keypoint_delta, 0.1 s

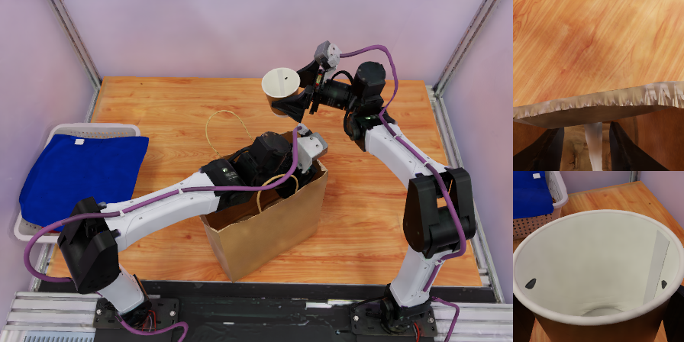R 59 653 607, -94 -5 32, 32 1 95, 79. L 105 748 424, 74 53 42, 50 -1 -87, 30. Camera 959, 0 86 51, 100 0 0

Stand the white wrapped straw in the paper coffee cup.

R500500500501500504498500496 L501501498487498526516498475
